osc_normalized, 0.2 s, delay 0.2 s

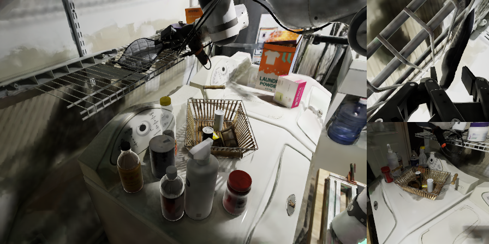R 838 -107 340, 88 30 -36, 5 70 71, 35. Camera 296 587 593, 42 -69 -59, -85 -53 0

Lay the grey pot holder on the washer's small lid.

[0.000, 0.000, 0.000, 0.000, 0.000, 0.000, 0.17]
